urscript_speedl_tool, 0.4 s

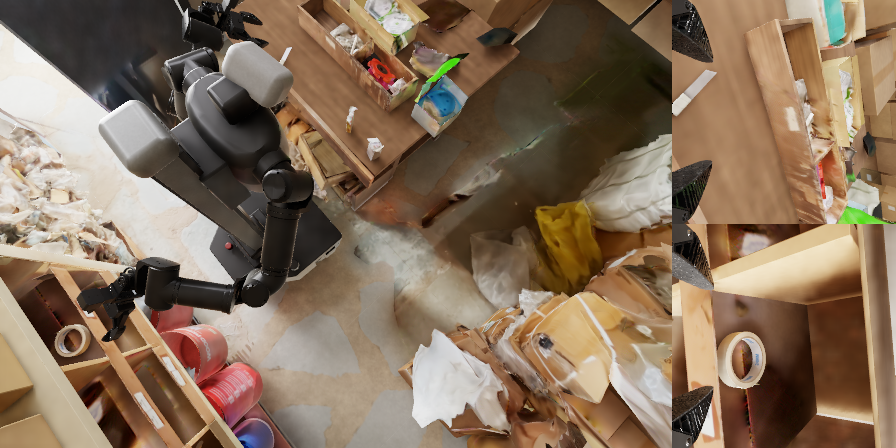R -735 1131 -56, -71 46 -54, -58 5 81, 92. L -276 1218 1072, 77 59 24, 30 -1 -95, 92. Camera 2208, 0 97 23, 100 0 0

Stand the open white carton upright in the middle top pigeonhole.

speedl(in_tool([-0.369, 0.076, 0.041, -0.45, -0.08, 0.92]), a=5) # right
rq_move(0) # right
speedl(in_tool([0.000, 0.000, 0.000, 0.00, 0.00, 0.00]), a=5) # left
rq_move(0) # left
